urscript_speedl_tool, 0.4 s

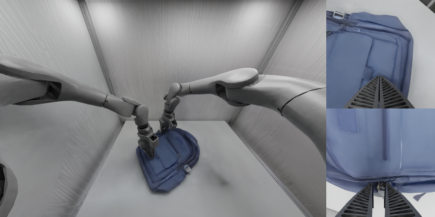R 5 578 541, -14 97 18, -86 -3 -51, 25. L -74 589 326, 14 98 -16, -71 -1 -70, 0. Base. Camera 675, 0 55 84, 100 0 0

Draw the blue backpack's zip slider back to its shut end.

speedl(in_tool([-0.005, -0.020, -0.001, 0.02, -0.01, 0.08]), a=5) # right
rq_move(212) # right
speedl(in_tool([-0.001, -0.001, 0.000, 0.00, 0.00, 0.00]), a=5) # left
rq_move(255) # left
set_base([0.000, 0.000, 0.000])
